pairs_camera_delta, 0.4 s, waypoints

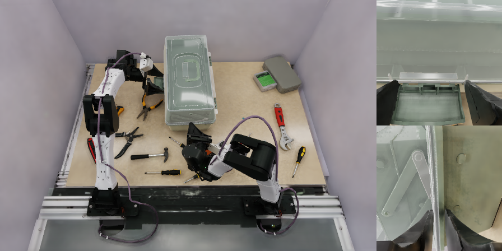R 20 5 985, 14 -81 57, -3 58 82, 14. L -123 -199 1056, 97 5 22, 6 89 -45, 87. Camera 972, 0 -48 -88

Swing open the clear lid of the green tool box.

R: position x=+2 y=+1 z=+3 rotation rx=-0.1 ry=+1.1 rz=+0.1 grip=-14 | L: position x=+5 y=-9 z=-13 rotation rx=+2.9 ry=-0.4 rz=+0.6 grip=+1
